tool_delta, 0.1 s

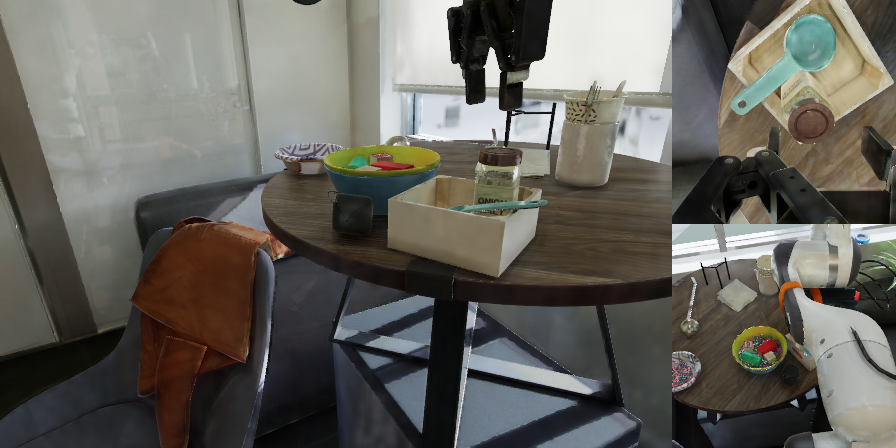R 165 47 457, 11 99 3, -22 0 98, 63. Camera 215, -2 37 93, 100 5 0

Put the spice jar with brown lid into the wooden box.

done
